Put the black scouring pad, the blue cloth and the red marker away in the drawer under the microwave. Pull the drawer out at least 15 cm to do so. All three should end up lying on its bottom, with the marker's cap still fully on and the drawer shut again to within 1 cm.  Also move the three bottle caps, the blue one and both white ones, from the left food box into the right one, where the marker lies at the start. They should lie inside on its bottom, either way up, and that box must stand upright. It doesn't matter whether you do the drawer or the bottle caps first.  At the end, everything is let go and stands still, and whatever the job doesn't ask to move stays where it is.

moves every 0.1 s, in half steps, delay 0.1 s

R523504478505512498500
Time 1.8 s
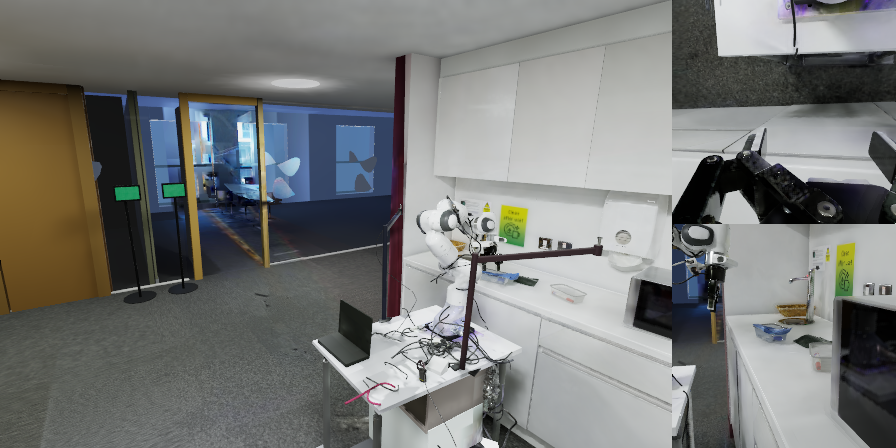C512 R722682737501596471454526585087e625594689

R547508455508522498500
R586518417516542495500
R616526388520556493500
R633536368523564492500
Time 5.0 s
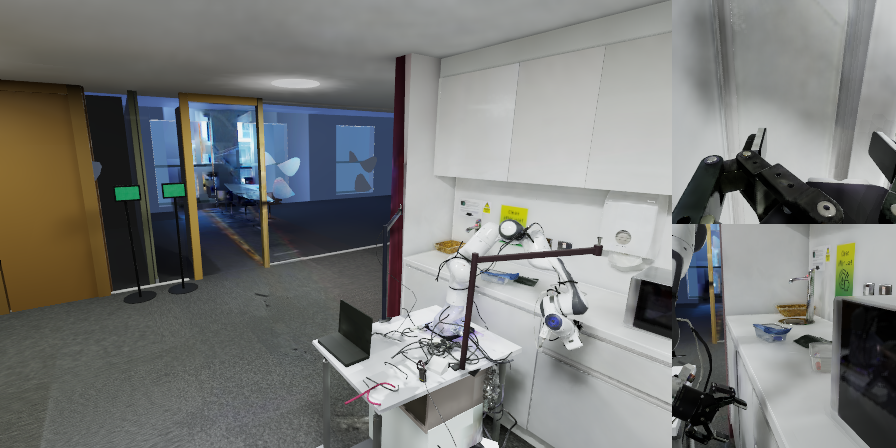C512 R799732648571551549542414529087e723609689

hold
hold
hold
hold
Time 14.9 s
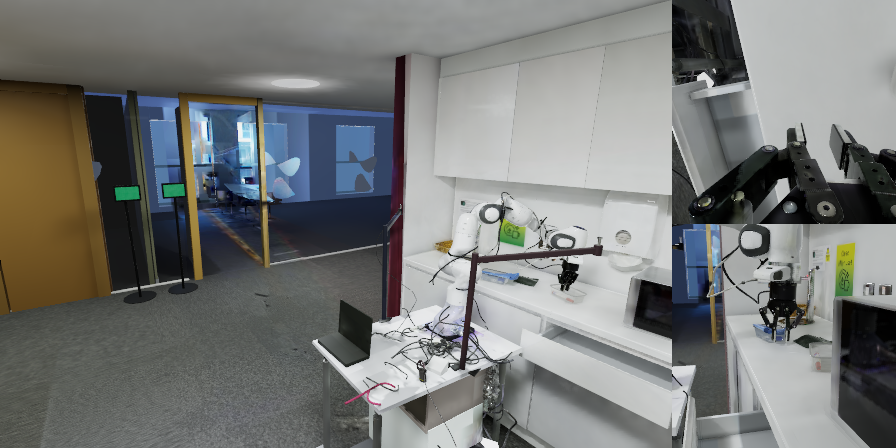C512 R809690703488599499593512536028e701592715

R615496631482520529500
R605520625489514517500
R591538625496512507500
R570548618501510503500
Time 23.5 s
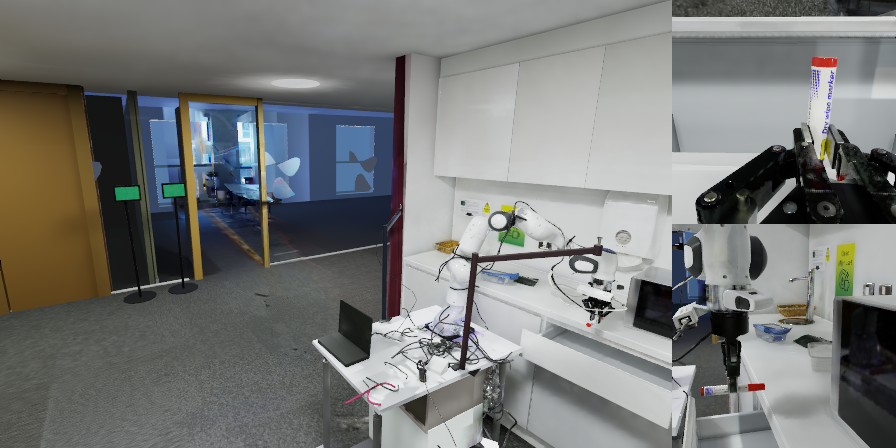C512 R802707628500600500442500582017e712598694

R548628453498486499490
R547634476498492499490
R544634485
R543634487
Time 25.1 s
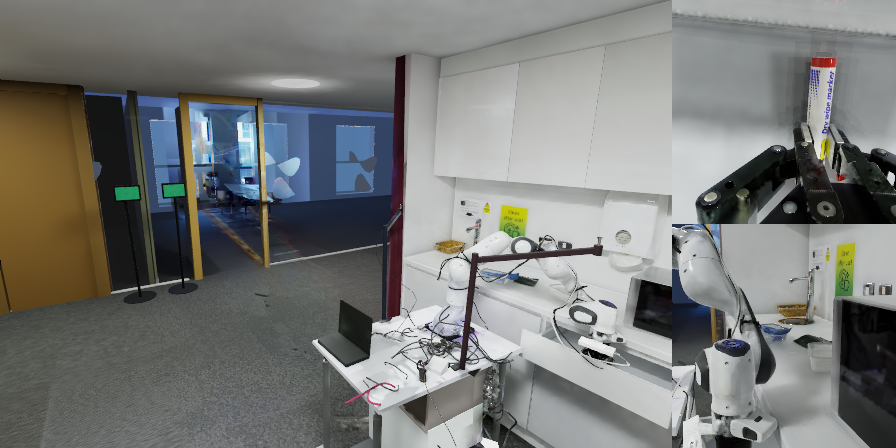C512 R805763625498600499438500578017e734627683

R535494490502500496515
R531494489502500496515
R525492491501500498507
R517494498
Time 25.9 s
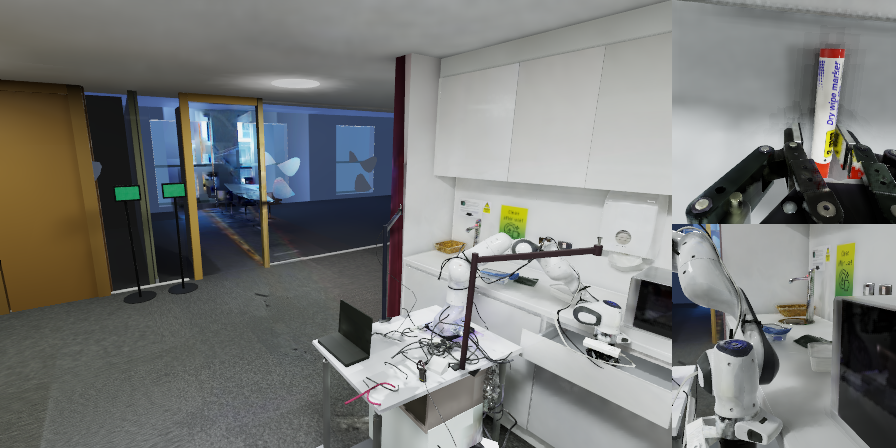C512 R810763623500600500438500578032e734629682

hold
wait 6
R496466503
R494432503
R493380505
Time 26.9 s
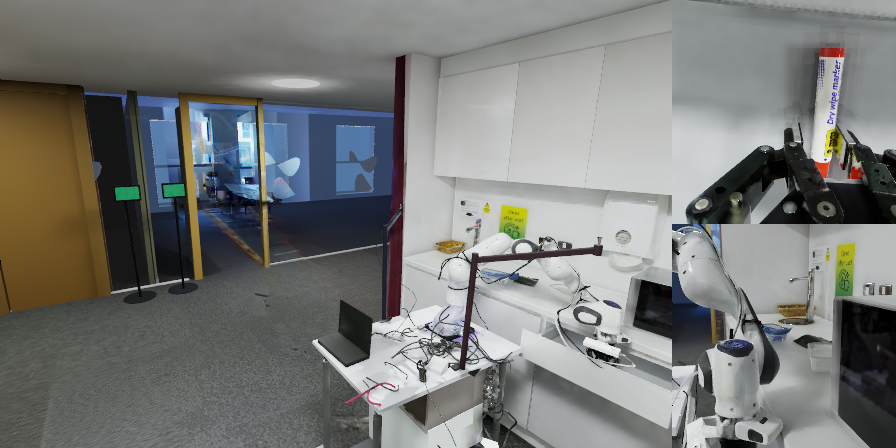C512 R810762623500600500438500578032e733627682

R490332506
R484302509
R476292514
R468296521
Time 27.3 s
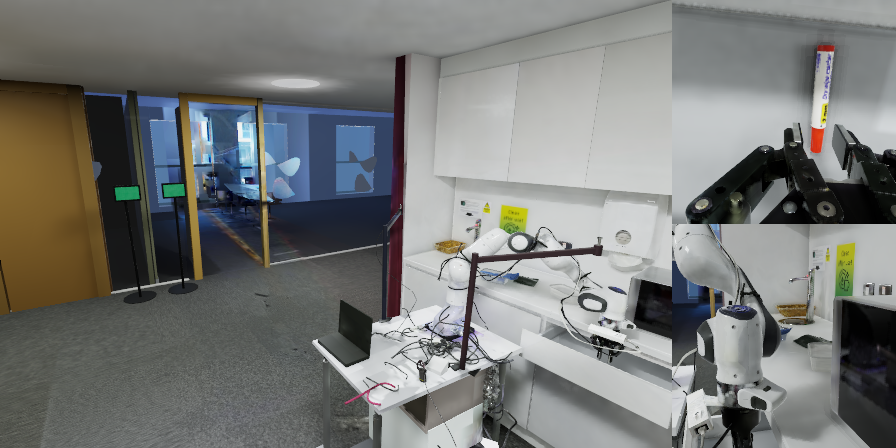C512 R812738622500600499437500578032e728617685

R463304526
R444324556509500505528
R429340584517500511528
R403380627527500522525
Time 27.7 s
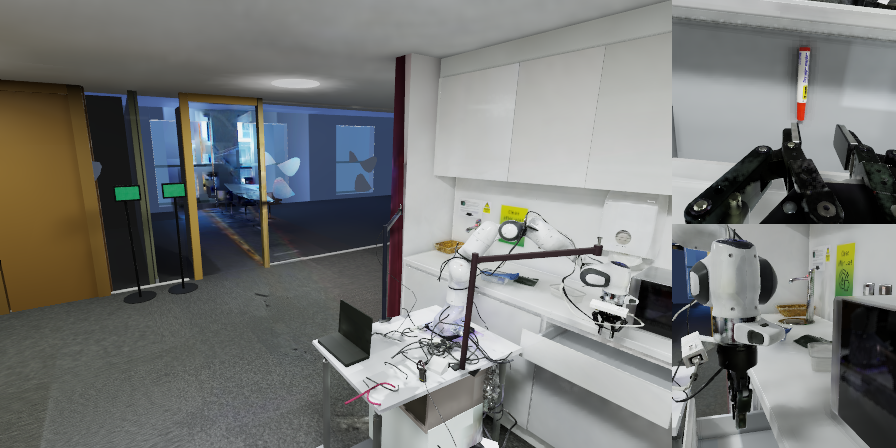C512 R808710627497600503437495578043e718604688

R388412655535502528517
R379440673540502531508
R377454681540502531500
R376458686543502530500
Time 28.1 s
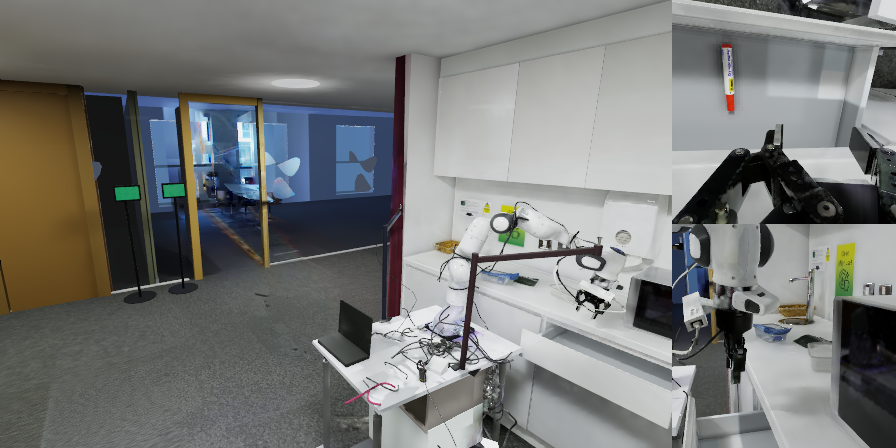C512 R792698649479595522441470575060e709596692

R379454689545502527500
R381452690546504528500
R381450690546504528500
R389450692546506528500
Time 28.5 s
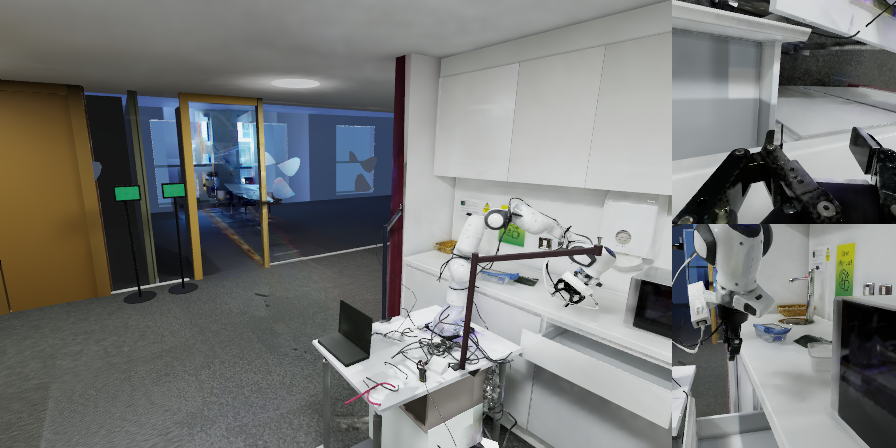C512 R775692676462582542449443565060e702592696

R394452695546506528500
R417458703546506528500
R436462706546506529500
R471470705538506523500
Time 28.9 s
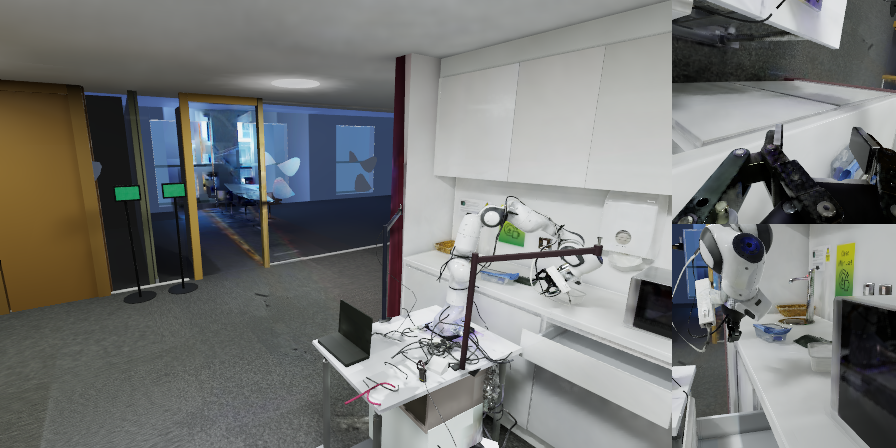C512 R761686708448560561463420547060e698589699

R499478700529504518500
R531484690524504515500
R556490683520504513500
R576496674520504513500
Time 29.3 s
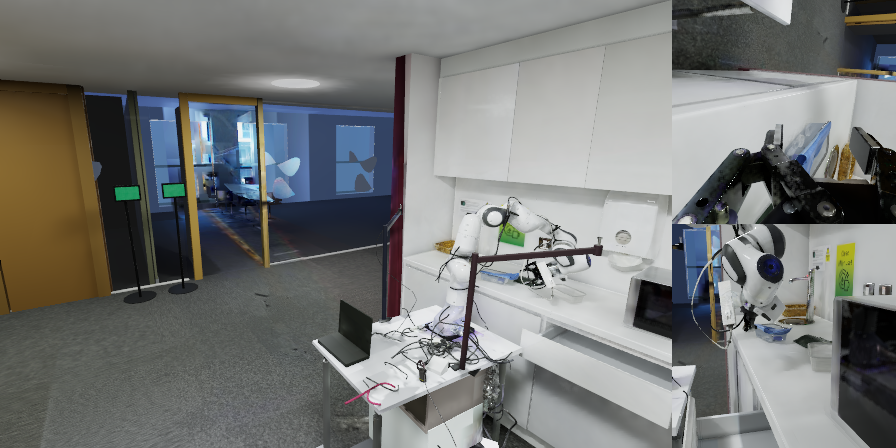C512 R762683734444548567470412538060e701591703

R594502667520504513500
R598516655518504512500
R596528646517504514500
R571556612513504509500
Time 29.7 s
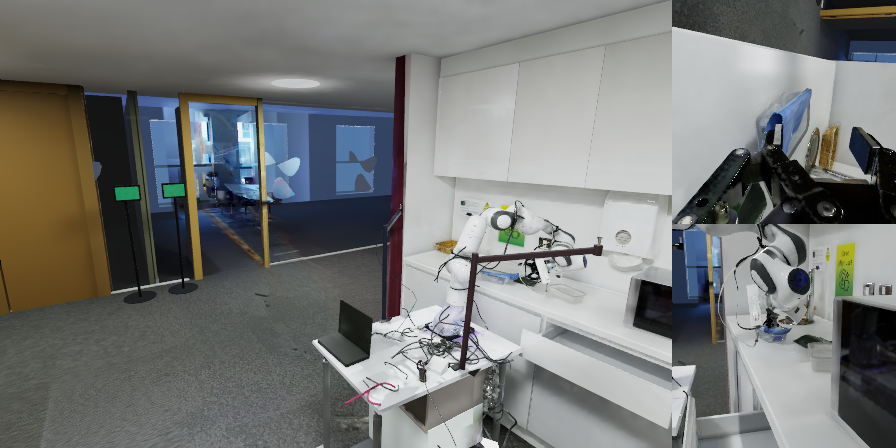C512 R772683758441538571476407530060e711597708

R550578584508504507500
R530588553504506502500
R518586537503506499500
R516558525503506495500
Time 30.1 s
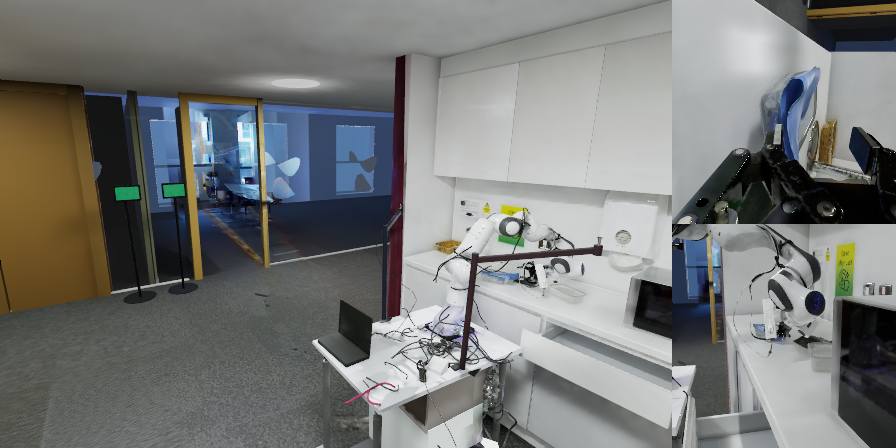C512 R775696768439534572481406528060e720604710

R517530518504506493500
R519510515504506493500
R518500512504506493500
R518500512504504493500
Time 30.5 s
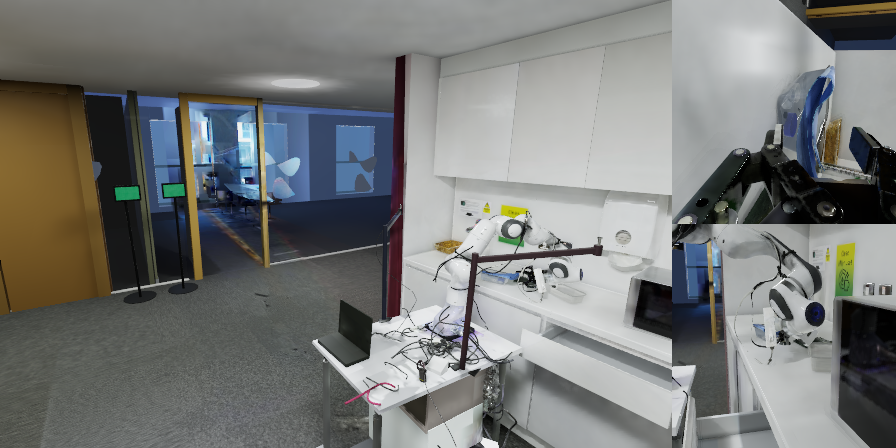C512 R775699769439533572481406528060e722606711

R517500511504504493500
R513502509501504494500
R508502507
R503502504
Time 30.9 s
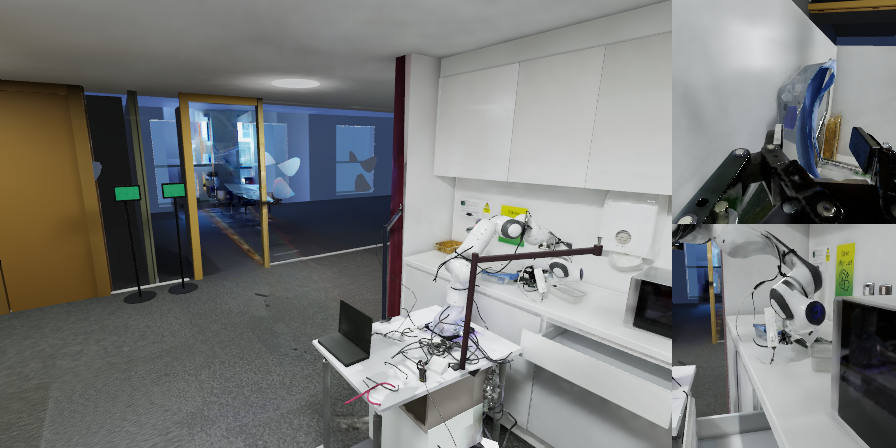C512 R778699770441534573479406527060e722606711

hold
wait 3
R490500510
R480502521
R471504532
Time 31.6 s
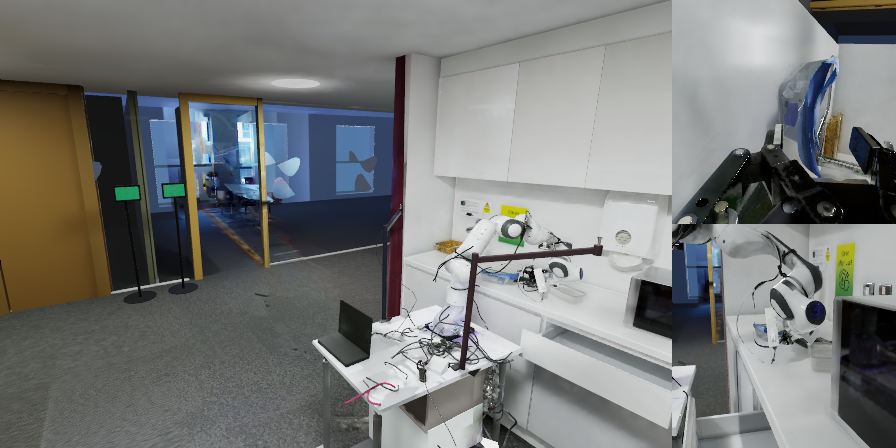C512 R778700771442534573478406527060e722606712

R461504538
R458502539
R455502537
R463502526
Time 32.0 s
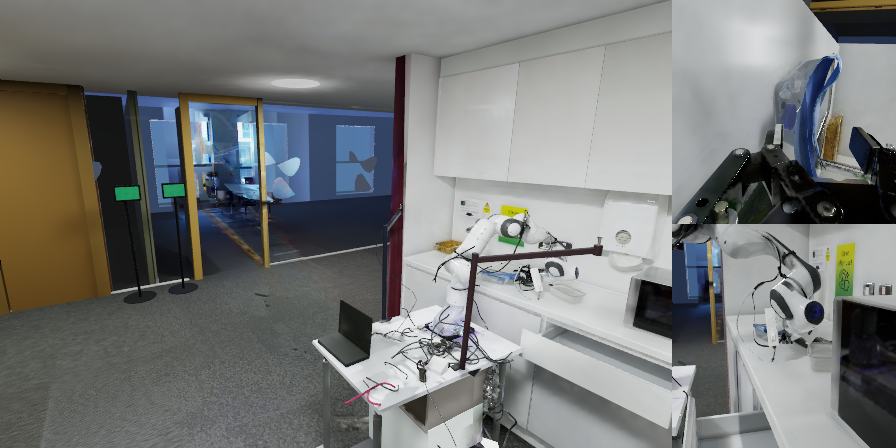C512 R774701777441534573478406527060e721605714

R473498512
R481496501500502500460
R489494496500502500460
R489494496500502500460
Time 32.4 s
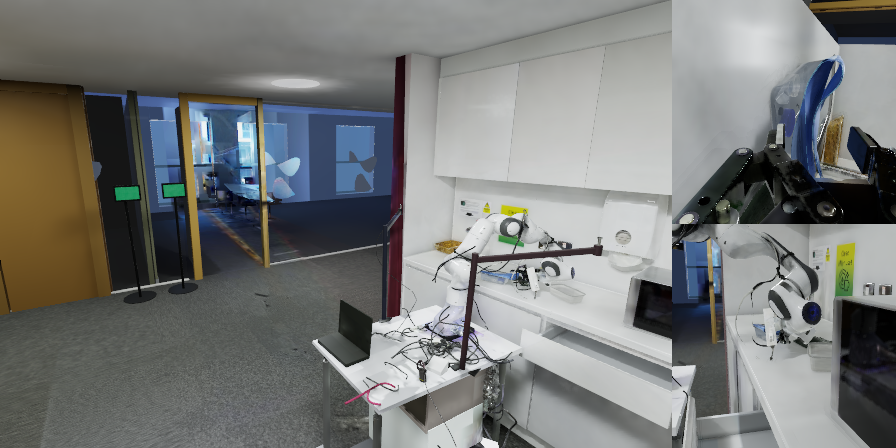C512 R772702779441534573479406527048e720604714

R490494497500502500460
R490494497500502500461
R493494496500502500470
R496496498500502500480
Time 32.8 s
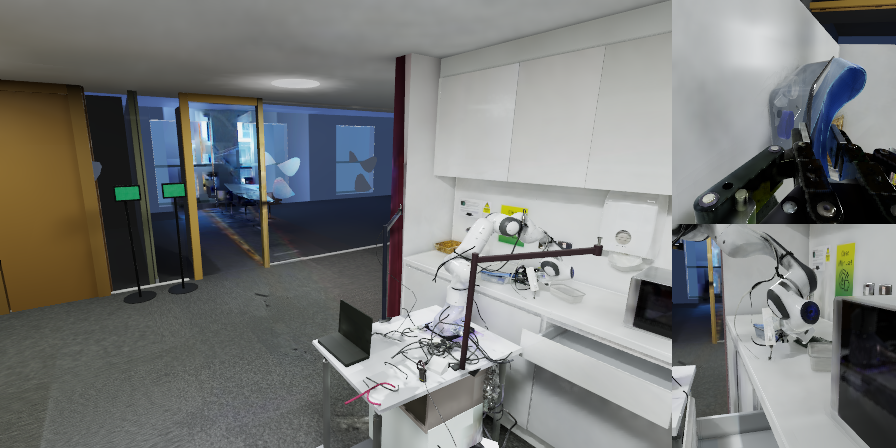C512 R771701779441535573479406527011e719603714

R499498497500500500489
R501502498500500500490
R502504501502500501490
R502504501500500500490
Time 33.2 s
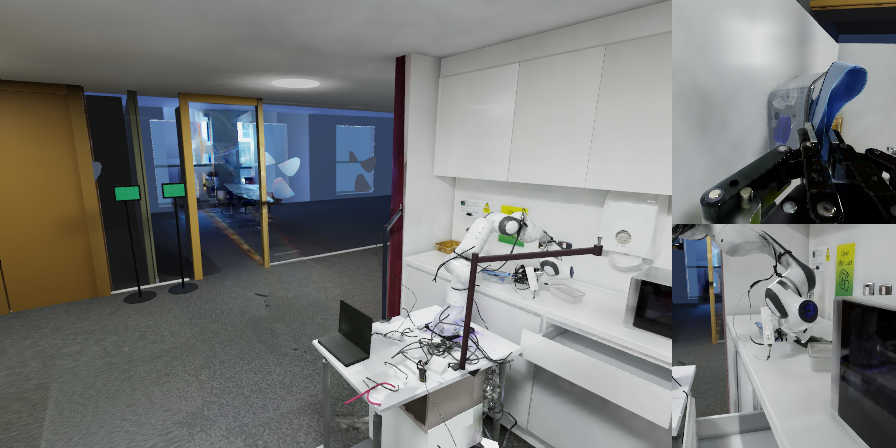C512 R771700778442534574479406527010e718603714

hold
hold
hold
hold
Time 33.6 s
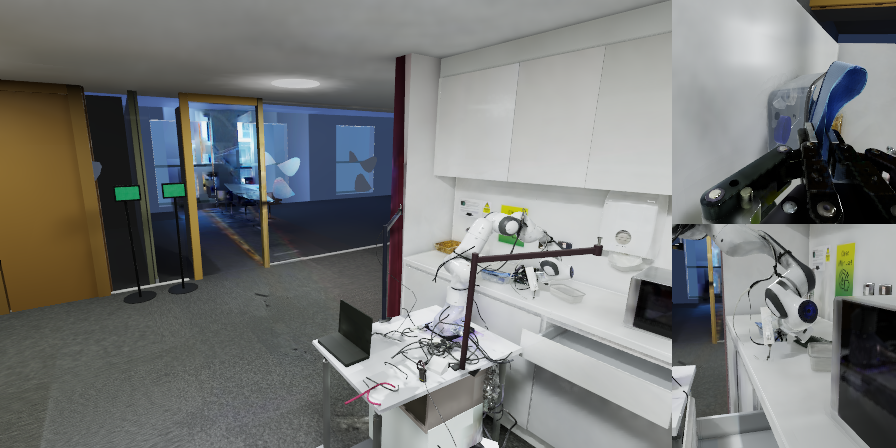C512 R771700779442534574479406527010e718603714

hold
hold
hold
hold
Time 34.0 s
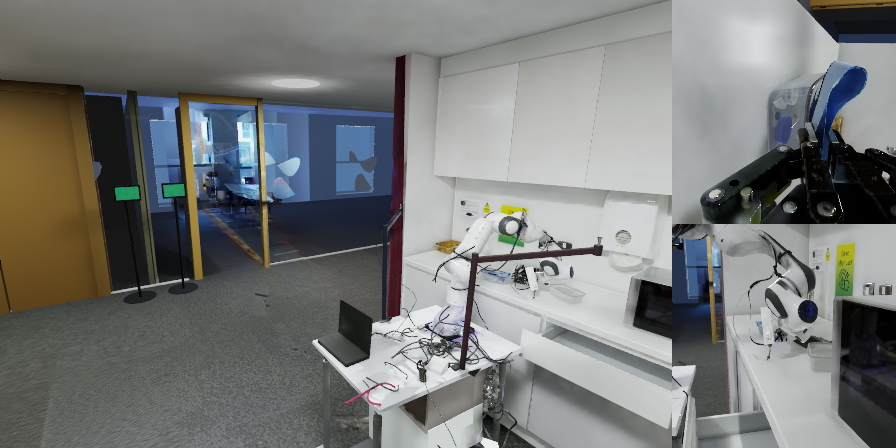C512 R771700779442535574479406527010e718603714

hold
hold
hold
hold
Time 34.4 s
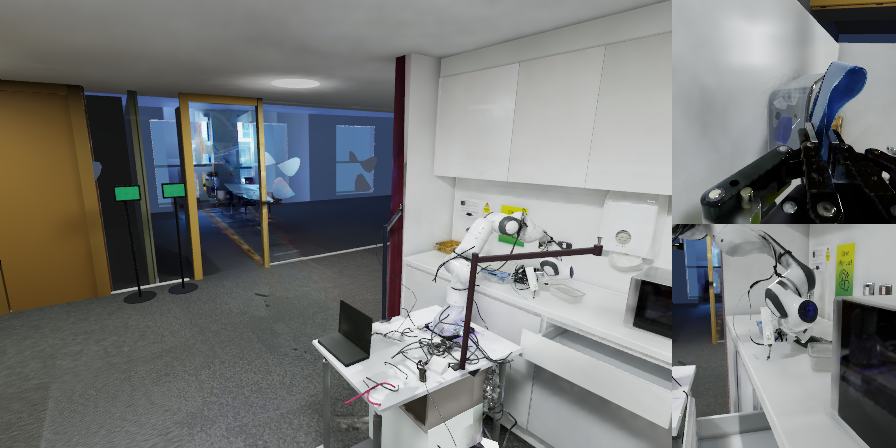C512 R771700779442535574479406527010e718603714

hold
hold
hold
hold
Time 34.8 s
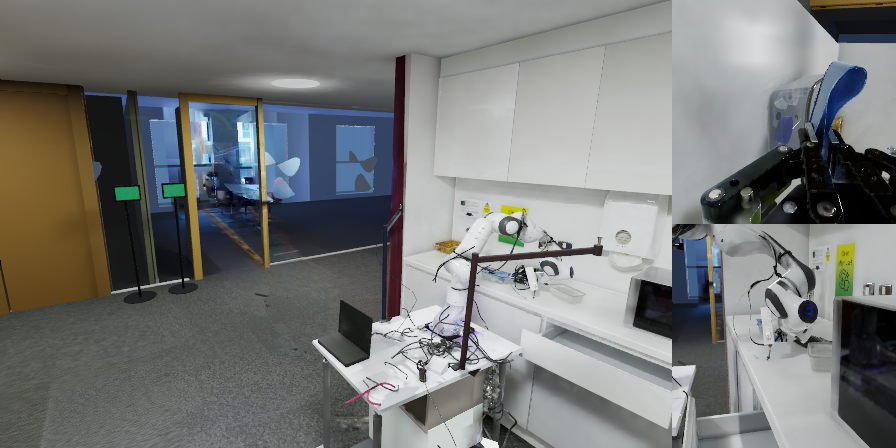C512 R771701779442535574479406527009e718603714

hold
hold
hold
hold
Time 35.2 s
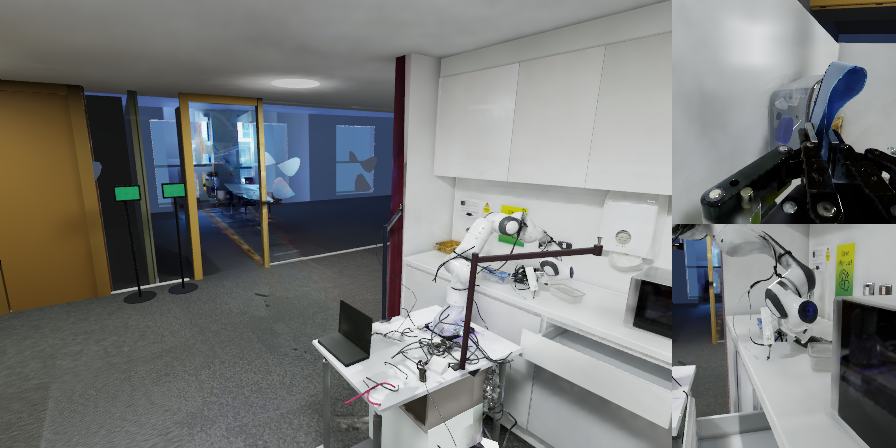C512 R771701779442535574479406527009e718603714

hold
hold
hold
hold
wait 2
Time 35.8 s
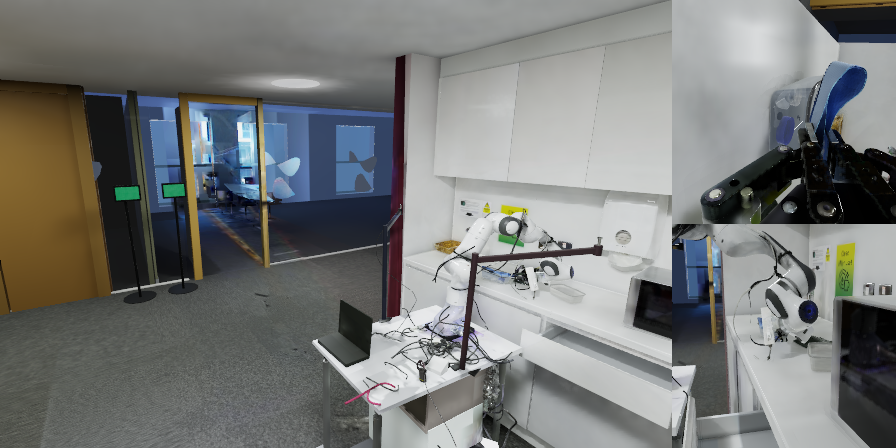C512 R771701779442535574479406527009e719603714

hold
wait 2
R495472504
R492444507
R486410513
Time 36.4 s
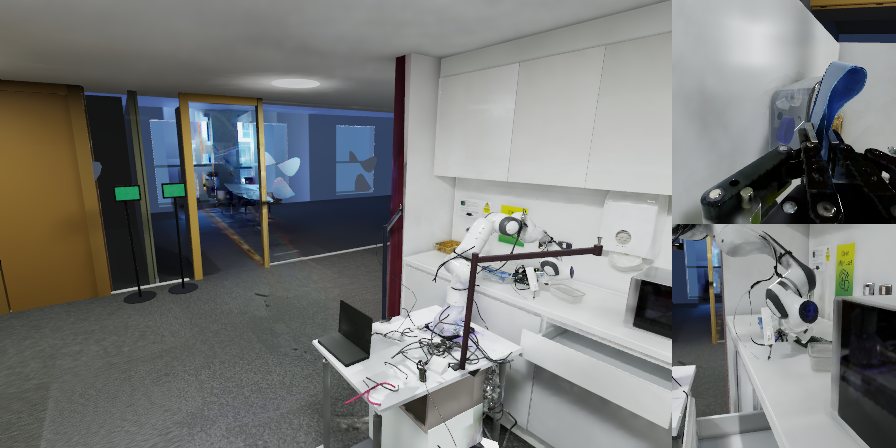C512 R771700779442535574478406527009e718602714

R482378517
R476356519493500496491
R471348520487502491491
R465346522476502482491
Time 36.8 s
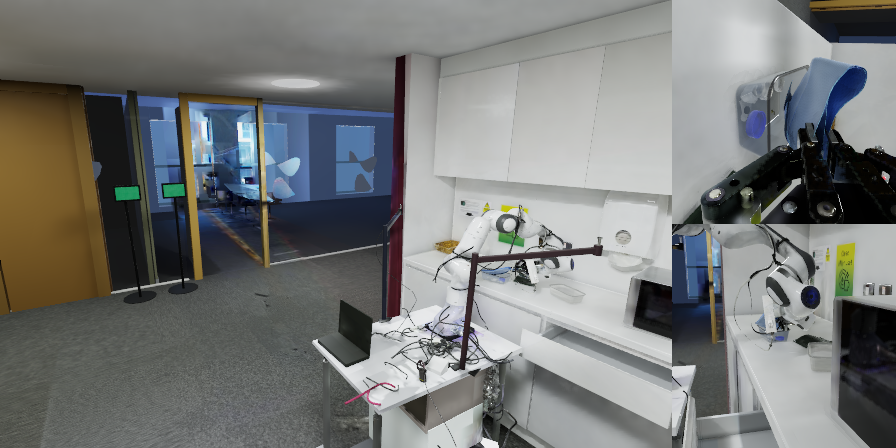C512 R771686782442537573476407528009e711597714

R456350522465500476491
R455366512457500470491
R459380505455502466491
R474400477460504469491
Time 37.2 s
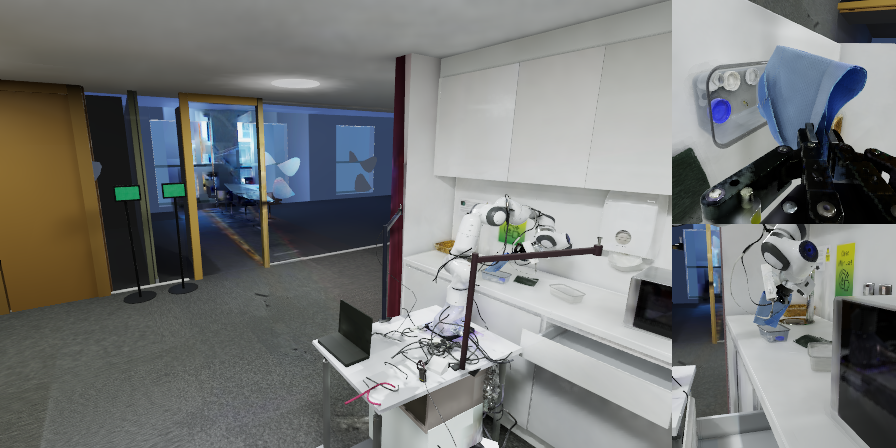C512 R769665786448556564464417543009e697589714

R487416452466508475491
R513446400476510485491
R536470363484512491491
R553488326489514496491
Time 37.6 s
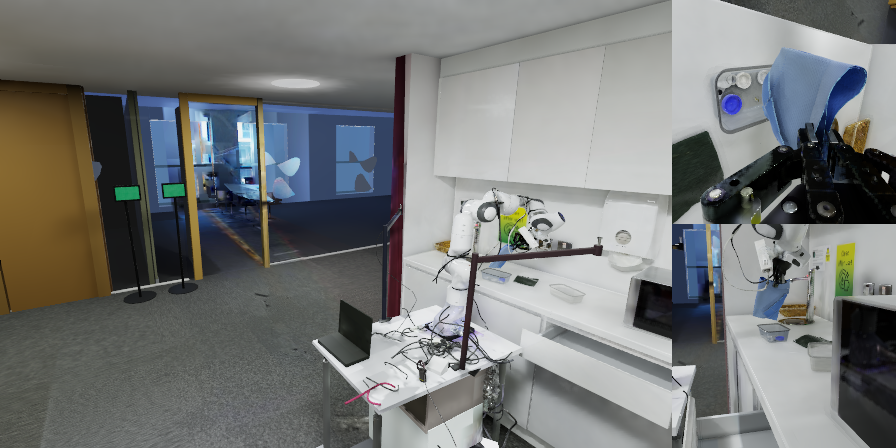C512 R771655776457570557457429555009e687585711

R556496309494512499491
R551500305494510499491
R548502307496508500491
R538508309496506500491
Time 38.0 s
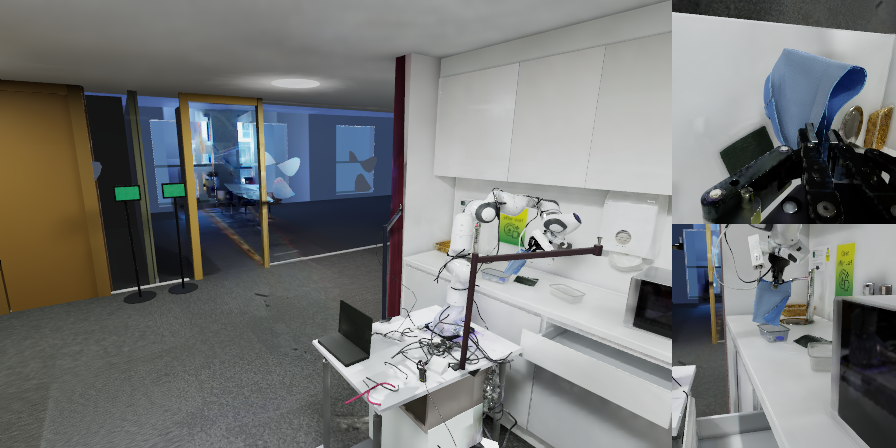C512 R781656747464573558461432562009e689585707

R528510310496504500491
R513514309496502500491
R500516307497502501491
R486520308497500501491
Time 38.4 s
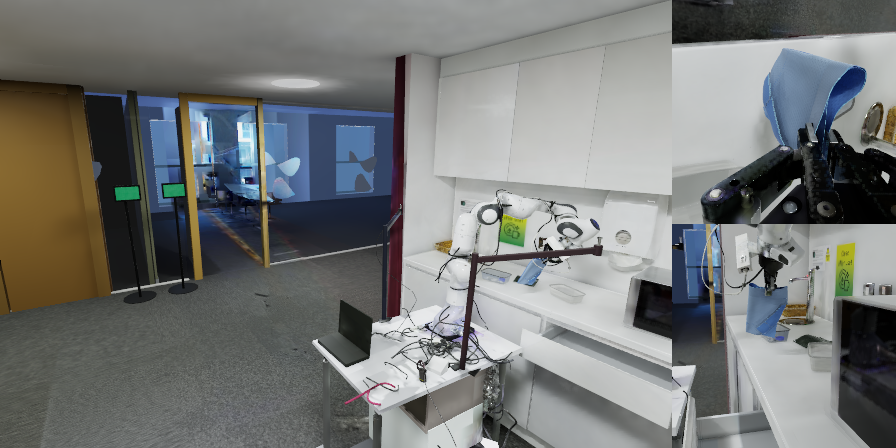C512 R785660717468575558464434566009e693587702

R475522307498500499491
R467526309498500499491
R464526310498502499491
R465546326
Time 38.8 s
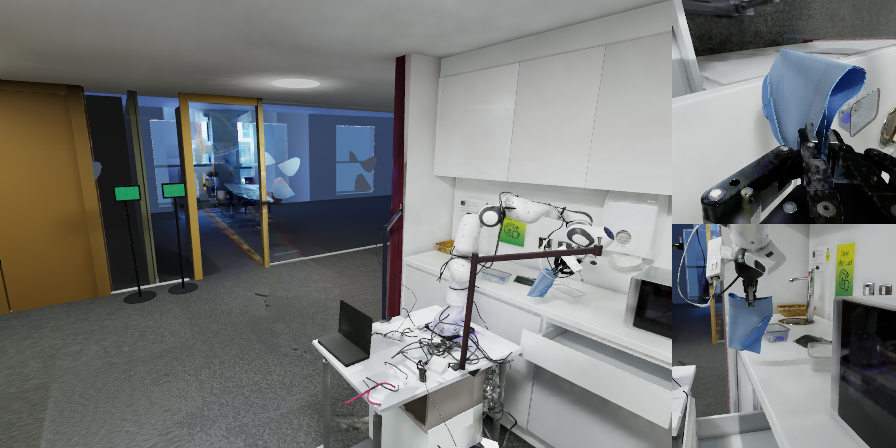C512 R782666687471576558465436568009e698590696

R468566341500502500491
R474600388
R484626425
R492644464
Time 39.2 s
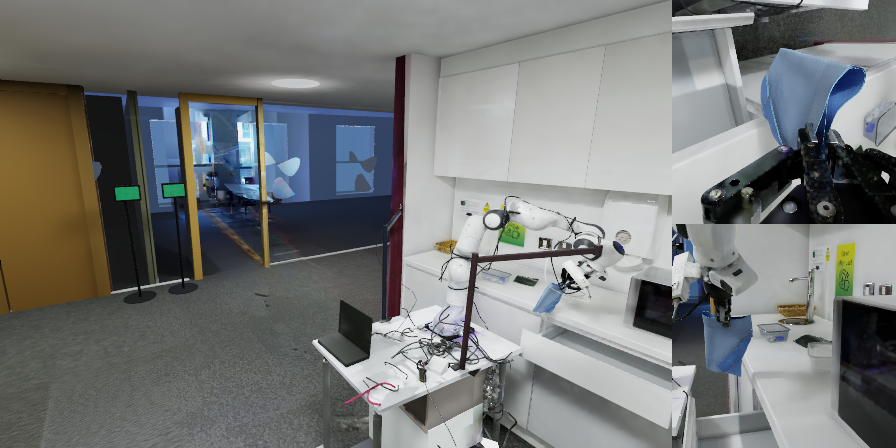C512 R779680666473576559467436569009e704594690

R492654489499494502491
R489656503
R488654509
R493646505
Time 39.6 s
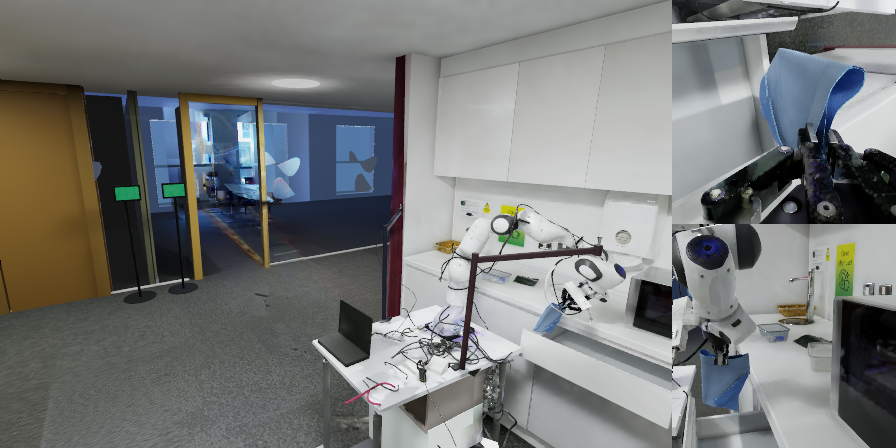C512 R778705663470577557467436569009e713600687

R499640502
R520612477
R536592454505502496492
R551572435506502494492
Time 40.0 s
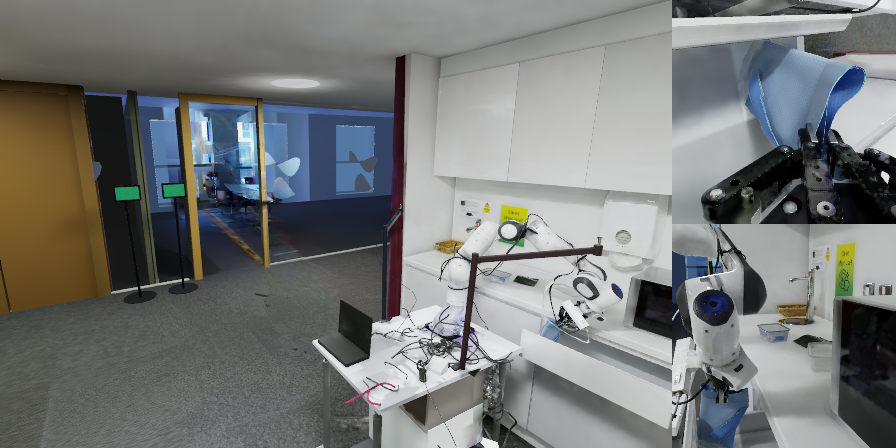C512 R778726661468577556467436569009e721609684

R565562422504502493492
R566558424506502494492
R562556431505500496492
R556552444506500497492
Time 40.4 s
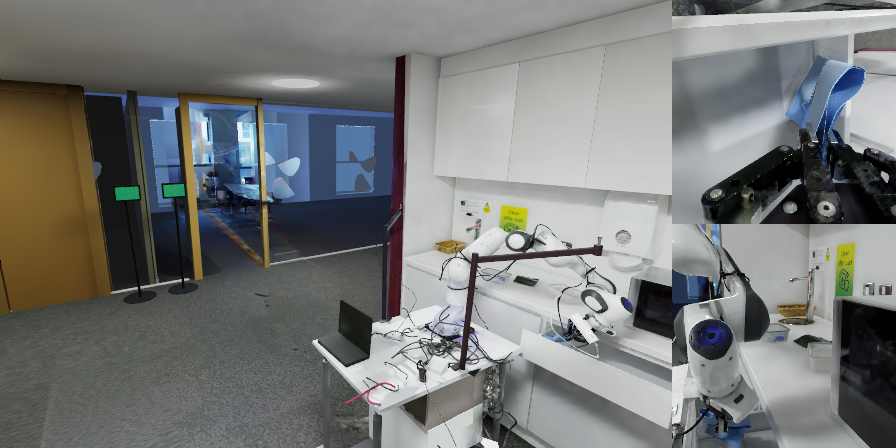C512 R786737649471578555467438571008e727620677

R552546451508500498492
R540526469508500498492
R534518480
R530512496
